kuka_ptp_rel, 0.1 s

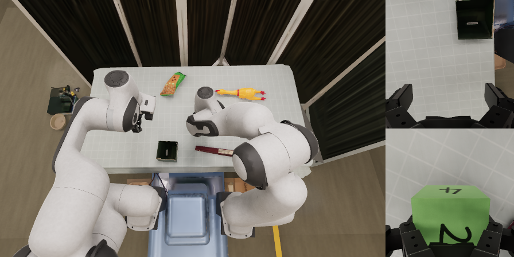R joints 7 14 19 -139 -8 150 47, 437 -29 83, -2 0 -100, -87 -50 2, 60. L joints -1 -40 0 -153 1 113 45, 335 246 320, 0 2 -100, -100 3 0, 85. Camera 27 1 1123, 33 2 -94, 7 -100 1

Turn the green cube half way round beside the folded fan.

R: PTP_REL {A1 -2.07, A2 -1.03, A3 1.27, A4 -1.49, A5 0.34, A6 0.48, A7 -11.14}
R: GRIP(19.5)
